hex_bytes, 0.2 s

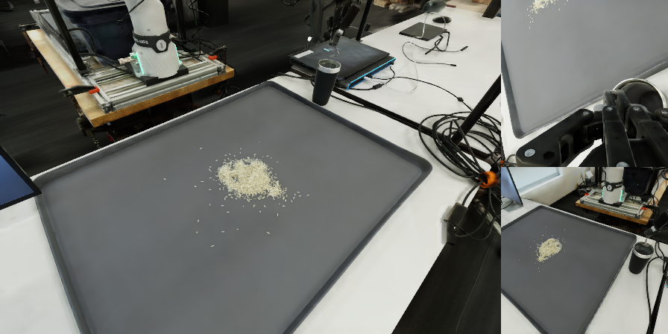R 261 256 793, -27 76 -59, -27 53 80, 8. Camera 454, 2 72 70, 100 -3 0

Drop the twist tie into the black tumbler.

7BF87F8CB800800800FFF
